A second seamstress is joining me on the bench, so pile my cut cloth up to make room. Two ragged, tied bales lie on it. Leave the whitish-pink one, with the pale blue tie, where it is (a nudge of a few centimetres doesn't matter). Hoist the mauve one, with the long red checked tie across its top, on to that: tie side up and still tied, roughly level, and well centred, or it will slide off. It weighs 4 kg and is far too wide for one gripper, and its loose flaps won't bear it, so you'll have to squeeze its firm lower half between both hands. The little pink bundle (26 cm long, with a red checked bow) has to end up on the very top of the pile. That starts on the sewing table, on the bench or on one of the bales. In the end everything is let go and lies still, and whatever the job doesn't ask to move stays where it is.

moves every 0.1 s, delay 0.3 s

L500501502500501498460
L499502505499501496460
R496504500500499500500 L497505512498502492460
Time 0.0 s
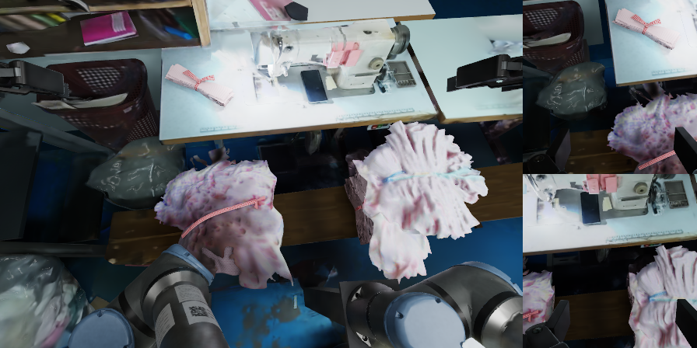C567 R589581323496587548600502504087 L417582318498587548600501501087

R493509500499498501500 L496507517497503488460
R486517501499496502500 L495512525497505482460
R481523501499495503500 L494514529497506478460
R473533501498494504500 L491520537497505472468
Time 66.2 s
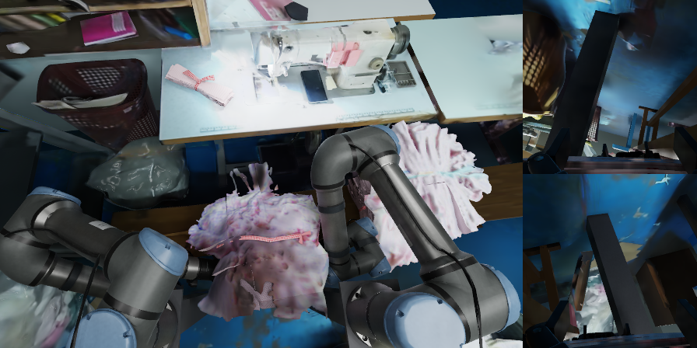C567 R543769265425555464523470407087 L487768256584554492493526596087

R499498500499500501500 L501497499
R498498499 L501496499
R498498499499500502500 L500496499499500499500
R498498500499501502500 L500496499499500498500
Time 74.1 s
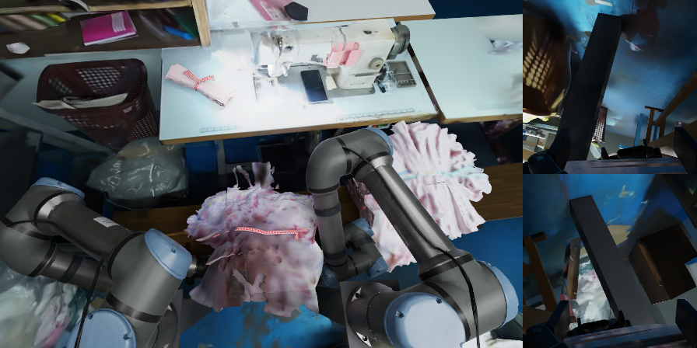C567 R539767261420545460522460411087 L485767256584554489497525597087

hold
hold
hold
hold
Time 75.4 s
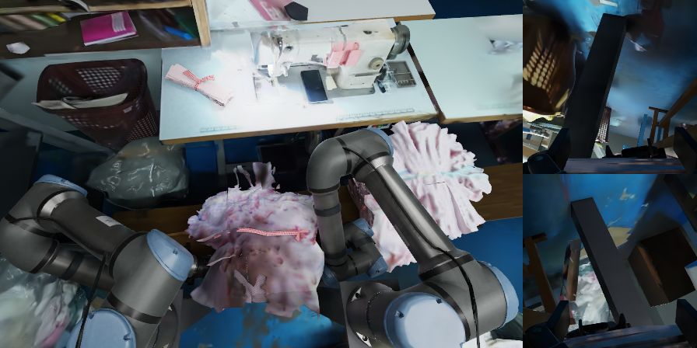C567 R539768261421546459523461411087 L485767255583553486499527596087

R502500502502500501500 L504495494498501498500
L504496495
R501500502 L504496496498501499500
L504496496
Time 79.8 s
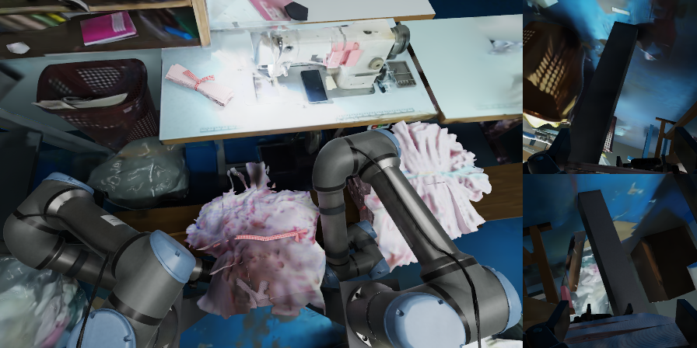C567 R540767263418544463524468409087 L488769251580557482500530595087

L499503503501500502500
L499503504
R500500498 L499503504
L499503503
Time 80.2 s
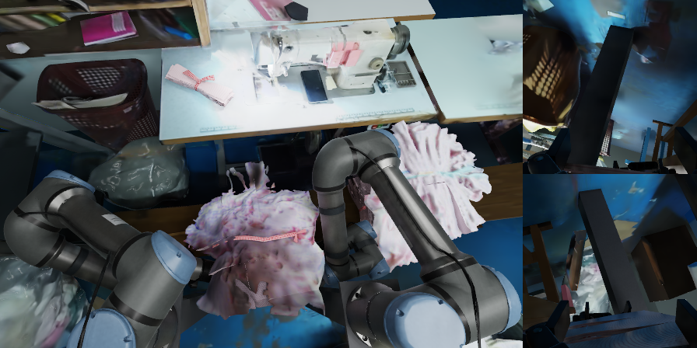C567 R540767263418543463524468408087 L488770251579558483499529596087

L498502503501499501500
L498502503
R500499499 L498503503501499502500
L499503503
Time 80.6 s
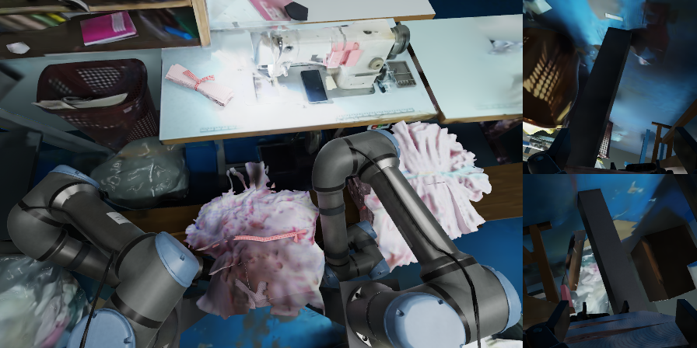C567 R540767262418543463524468409087 L488770252579560483499528596087

L499503504501499502500
R500500500499499501500 L499503503
L499503503501499501500
L499502503
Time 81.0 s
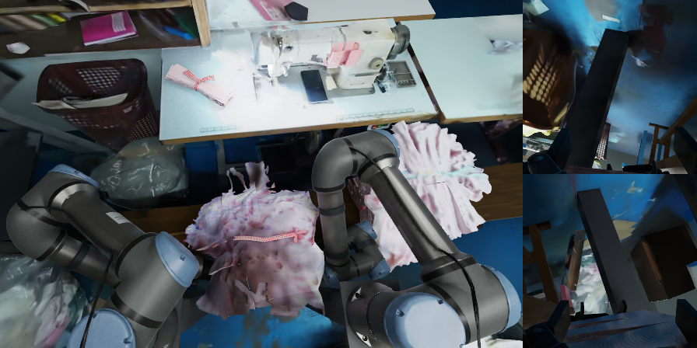C567 R540767262418543463524468409087 L488770253578561485498528596087

R500500501 L499502503501499501500
L499502502
L499502502
L499502501
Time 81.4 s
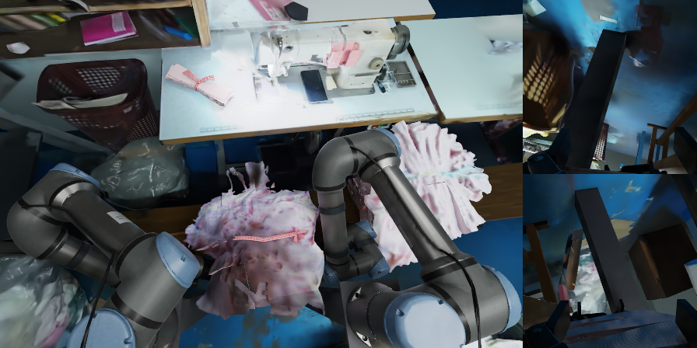C567 R540767262418542462525467409087 L488771254578561486497527596087

hold
L499501501
hold
hold
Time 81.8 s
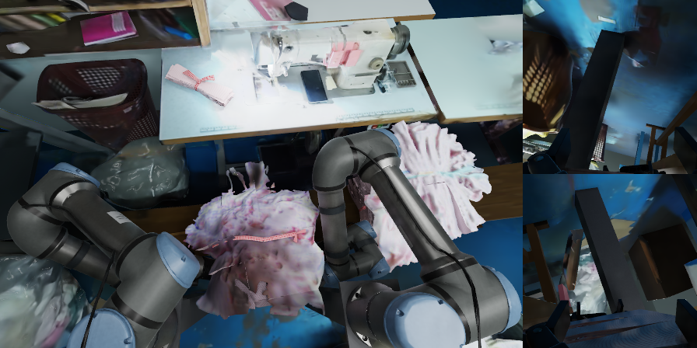C567 R540767262418542462525467409087 L488771254578562486496526596087

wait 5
R500499500
L500500501
R500499500 L501500502500499499500
L501500503
R500499500 L502500504
R500498500499500499500 L502500505501499500500
L502500504
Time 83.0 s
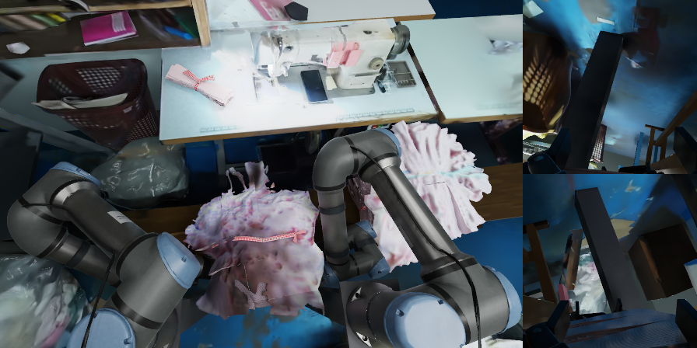C567 R540767262418542462525467409087 L487771255578562487496526596087

L501500504500498500500
R500500499 L502500504
R500499499 L502499505500498499500
R500499499499499499500 L501500503
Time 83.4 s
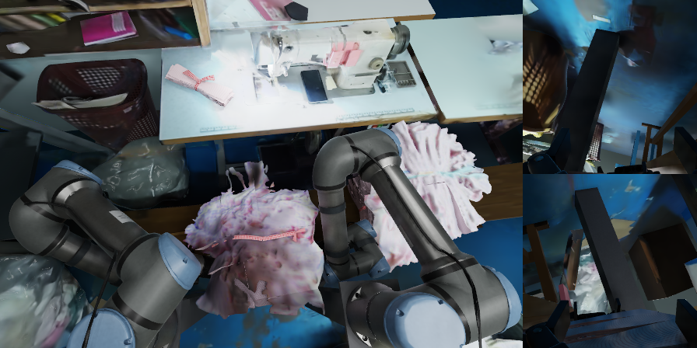C567 R540766262418543462525466409087 L488771256578562488494525597087

L501500503
L502500502
R500499500 L502500503
L501500503
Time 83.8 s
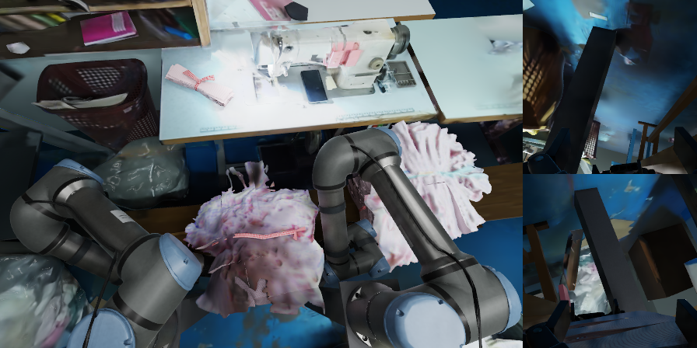C567 R540766262418543461525466409087 L488771258578561490493525596087

L501500502501499499500
R500499499499499500500 L501500503
L501500503
L502500502
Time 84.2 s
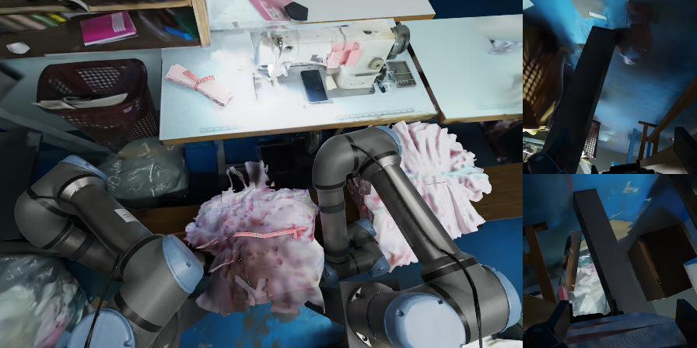C567 R540766262419543461525465410087 L489771259578561490493525596087

R500500500 L501500502
L501500502
R500499500 L501499502500499499500
R500499500500499499500 L501499503
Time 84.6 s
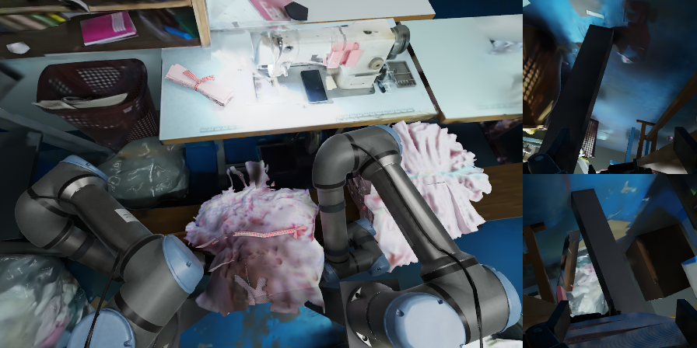C567 R540766262419543460526465410087 L489771260579561491492525597087

L501500503
L502500502
L501500502501499499500
hold
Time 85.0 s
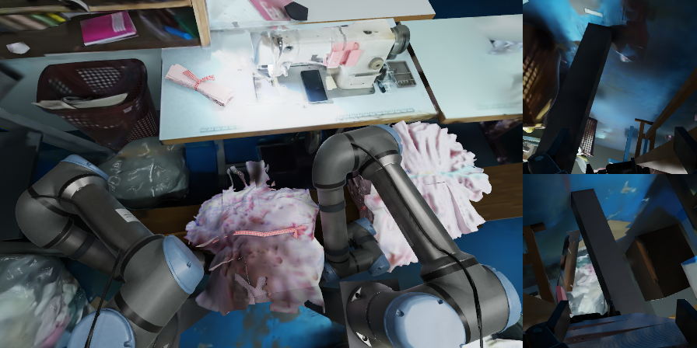C567 R540765262419543459526465410087 L489771260579561492491525597087

hold
hold
hold
hold
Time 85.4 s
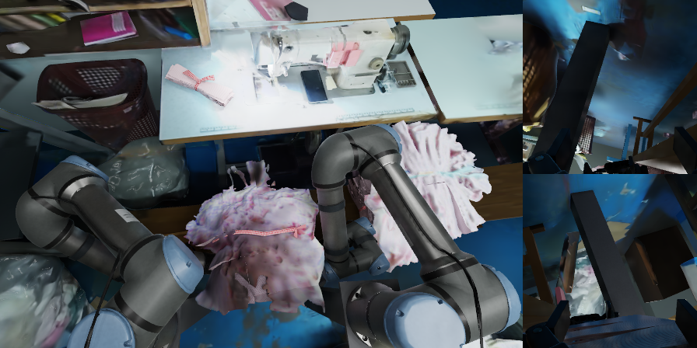C567 R540765262420543459527465410087 L489771261580560493490524597087

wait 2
R500500500500499500500
R500501500501499500500 L499500499501502500500
R499502500502498501500 L498501499502503500500
R499503499504498501500 L497501498503505500500
R499505498506498501500 L496501499504506499500
R499505498507498501500 L496500498504506499500
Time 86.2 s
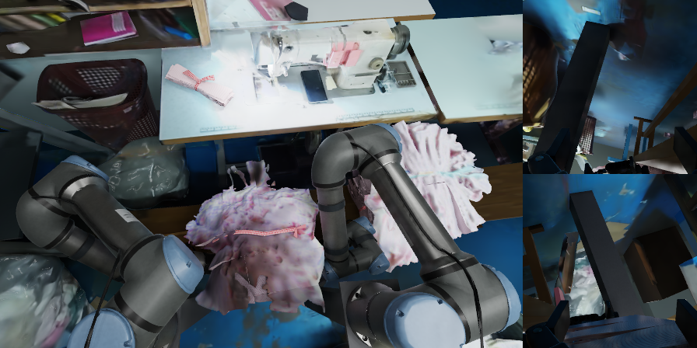C567 R540765262420543458527465411087 L489771261580560492492523597087

R499505498506498501500 L496500498504506499500
R500503498504498501500 L498499497503504499500
R501502497502498501500 L500499497502503498500
R503501497 L503498496
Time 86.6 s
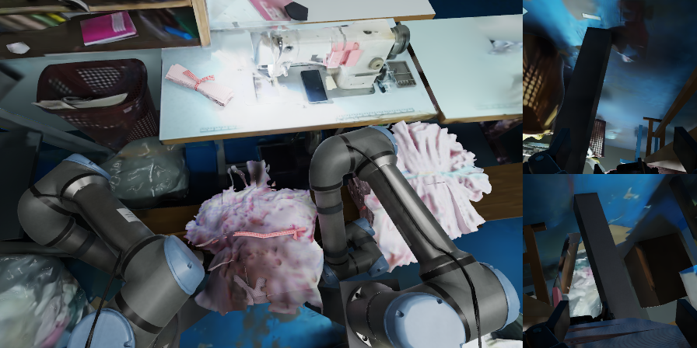C567 R540767262421545459530471409087 L488773260579560490499519598087

R503500497501499500500 L504498496
R503500498 L504497495499501499500
R503500498501499499500 L504498496
R502500498 L504497496
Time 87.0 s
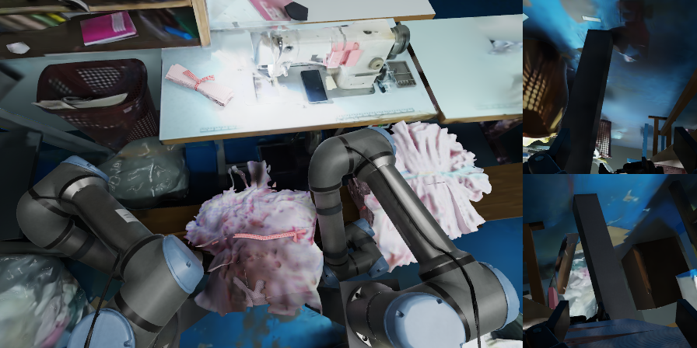C567 R540767260421545459532473409087 L487773259579560489502516599087

R502500499 L504497497
R502500500 L503498497
R502500499 L504498497
R502499499 L504498497
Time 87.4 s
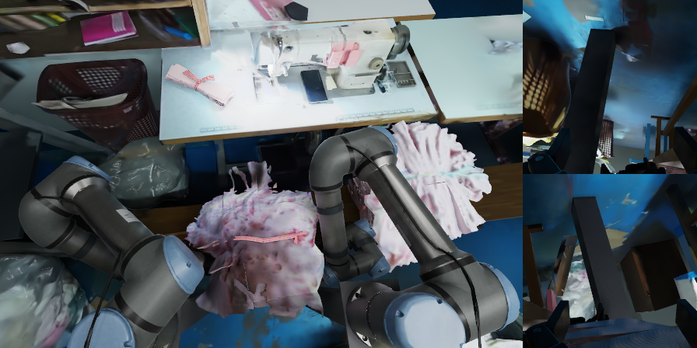C567 R541767260422546458532473409087 L488773258579560488503516599087

R502499499501499499500 L504498497
R502499499 L504497497499500499500
R502500499 L504497497
R502500499 L504497497
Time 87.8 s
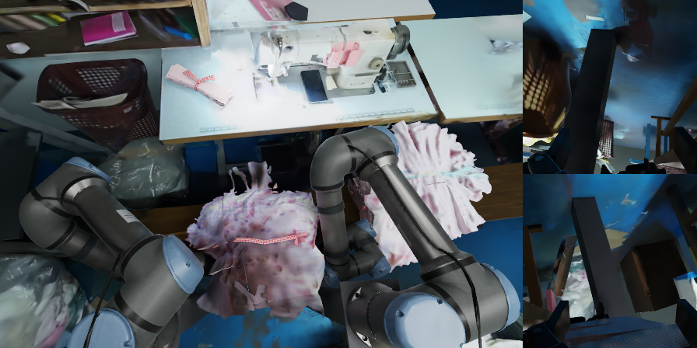C567 R542767259422546458533473409087 L489773258579560487503516599087

R502500499 L504497497
R502500499 L504497497
R502500500 L503498497499500499500
L503497497
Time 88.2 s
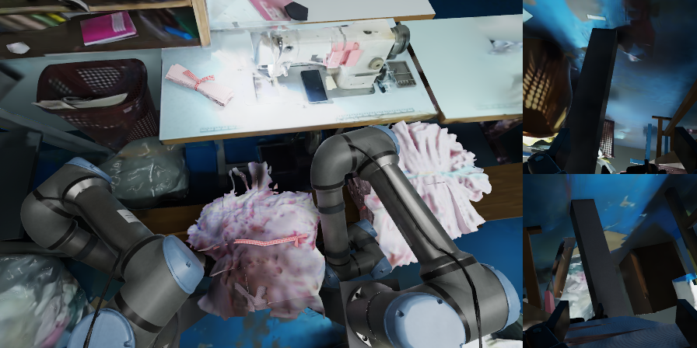C567 R542767259423547458533473410087 L489773257579559487503517598087

L502497498
L502497499
L502497499
L502497499
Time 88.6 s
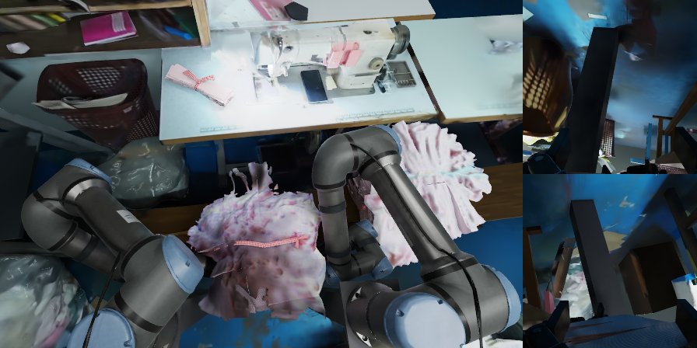C567 R543767259423547458533473410087 L490773256580559487503517598087

L502497499
L502497499
L502497499
L502497499
L502497499
L502497499
L502497499
L502497499
L502497499
R500500500 L502498499
R501499500 L502498498
R502499499500499500500 L503499496
R503498499501498499500 L504500495500501500500
R503498498 L504501494
R503497498501498500500 L504502493500502501500
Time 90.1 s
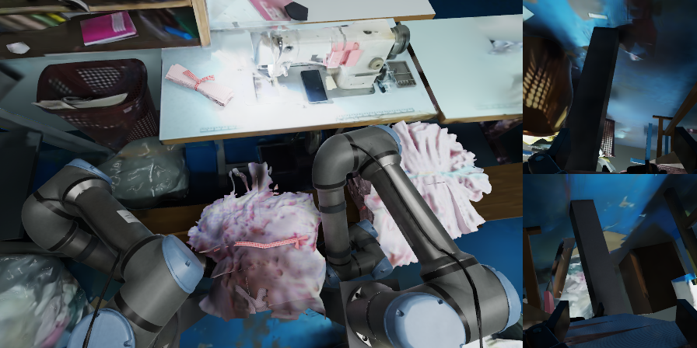C567 R543767258423547458533473410087 L490774256580559487503518598087

R500500500500500500500 L500500500500500500500
R500500500 L500500500
R496504502 L501500498
R493505503 L500498502
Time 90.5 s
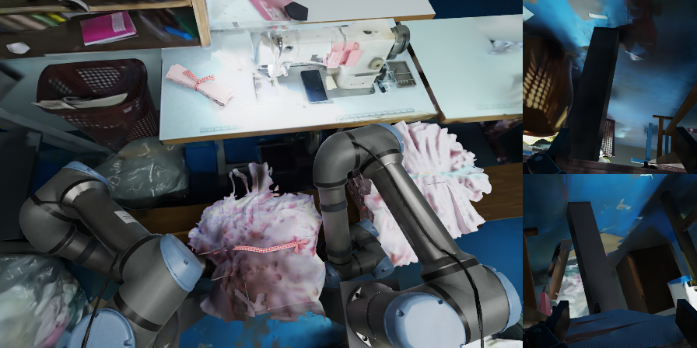C567 R544766258424548456535473410087 L490774256580559487503517598087

R494505503 L500498503
R497502502 L500497503
R494503503 L501497502
L501497500
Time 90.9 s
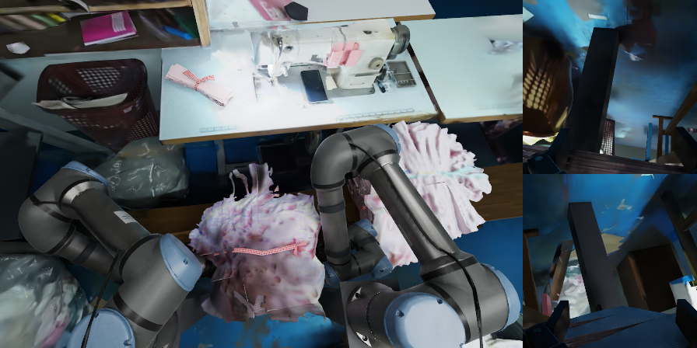C567 R544766258424548457534473410087 L489774256580559487504517598087

R496501501 L501498499
L502498499
L501498500
L501498500
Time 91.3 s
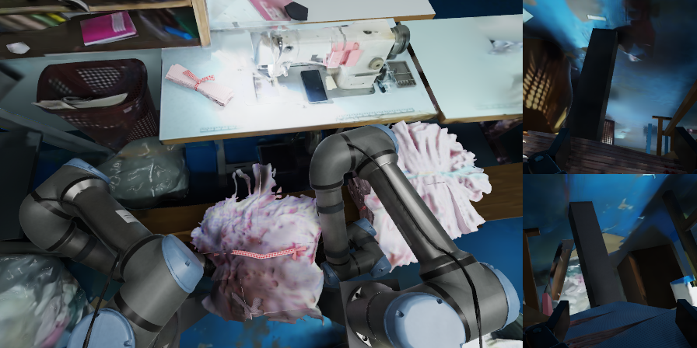C567 R542767259424548457534473410087 L489773257579559487504517598087

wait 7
R500501500499500501500
hold
R500501500
R500501500499500501500
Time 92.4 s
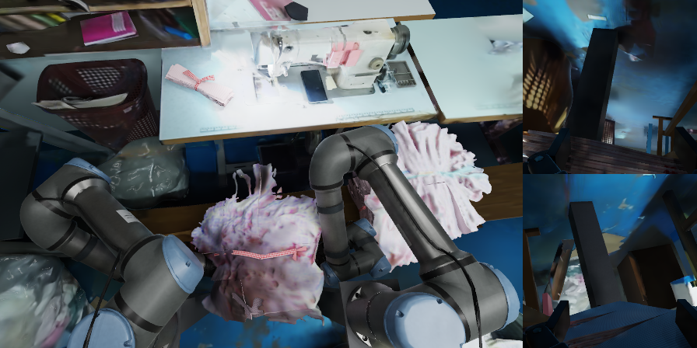C567 R542767259424548457534473410087 L489773257579559487504517598087

hold
R500501499498500501500
R500501500498501501500
hold
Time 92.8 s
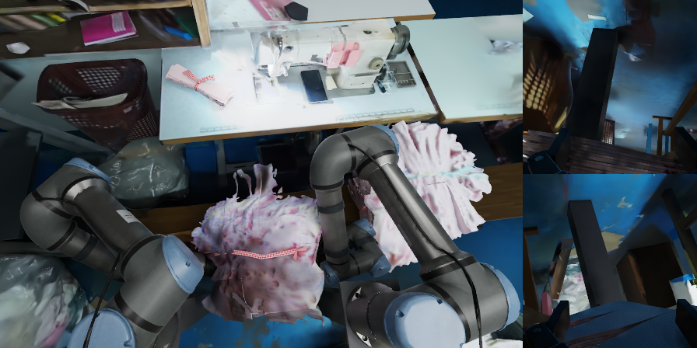C567 R542768258423547456535472410087 L489773257579559487504517598087

R500502500498500501500
R500502499497500501500
R500502499497500501500
hold
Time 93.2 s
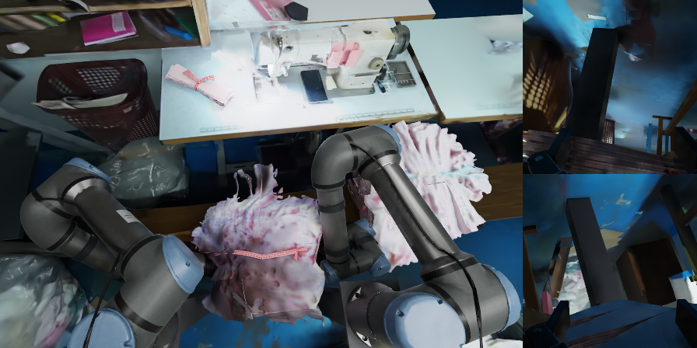C567 R542768258423545456534471411087 L489773257579559487504517598087

R500501500498501501500
hold
R500501500498501502500
hold
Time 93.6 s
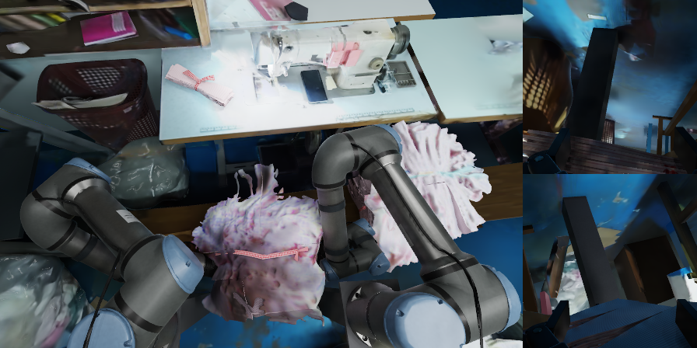C567 R542768258422543454534469412087 L489773257579559487504517598087

hold
R500501500
hold
hold
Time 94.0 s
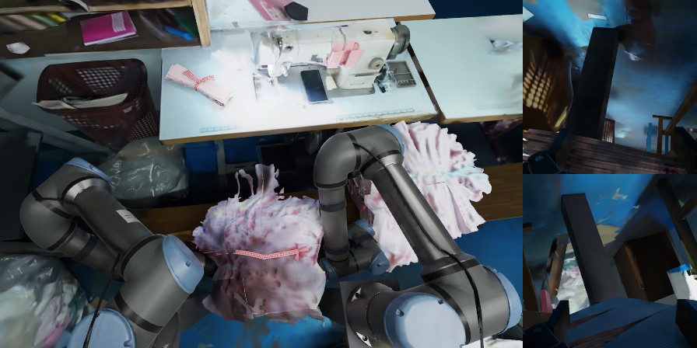C567 R542768258421542454534468412087 L489773257580559487504517598087

hold
hold
L500500499
hold
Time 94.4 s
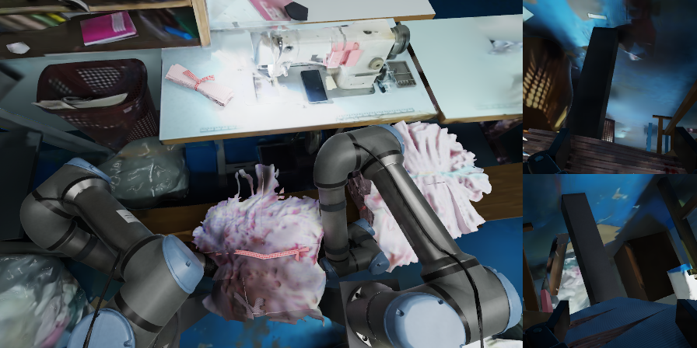C567 R542769258421541454534468412087 L489773257580559487504517598087

L500501499501500500500
L500502499
R500501500 L500502498502501500500
L501503498
R500501500501499501500 L501504498502502500500
L501504498
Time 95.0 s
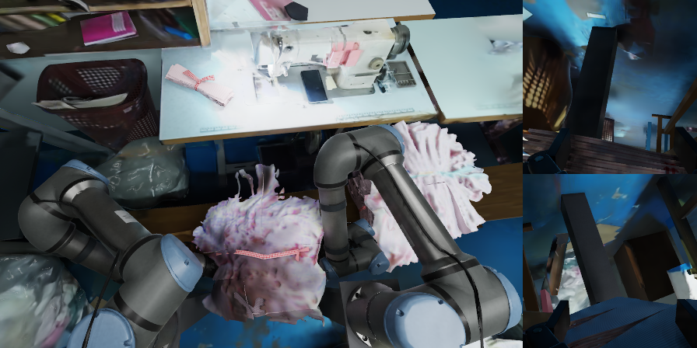C567 R542769258421541454534467412087 L489773257580559487504517599087

R500501501 L501504499502502500500
L501504499502501500500
R500501502502500500500 L501505499503502500500
L501504499
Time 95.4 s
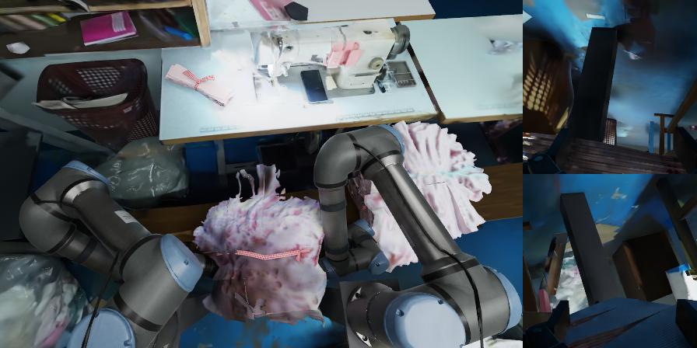C567 R542769258421541454535468412087 L489774256580559487505515599087

R500501500 L501505498502501500500
R501502498501499500500 L502505499
R501502499 L502505499502501500500
R500500500500500500500 L500500500500500500500
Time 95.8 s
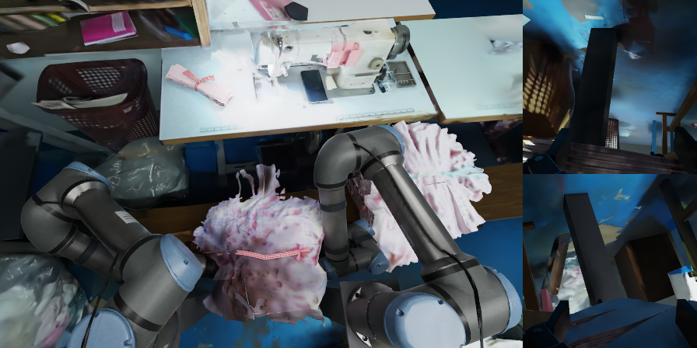C567 R542769259421542455535470411087 L490774256580559487507512599087

R500500500 L500500500
L497498500
L493495501
L493495501
